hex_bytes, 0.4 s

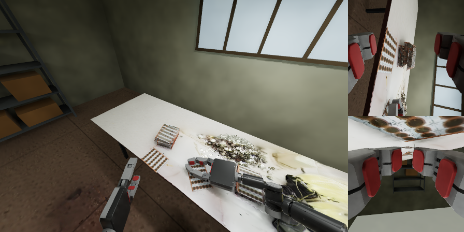R 83 684 401, -86 29 43, -45 -3 -89, 21. L -210 618 333, 3 25 97, 3 -97 25, 106. Base. Camera 713, 0 61 79, 100 0 0

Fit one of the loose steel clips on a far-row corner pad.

83581380F7F78057FECDC800800800800800800001800800800
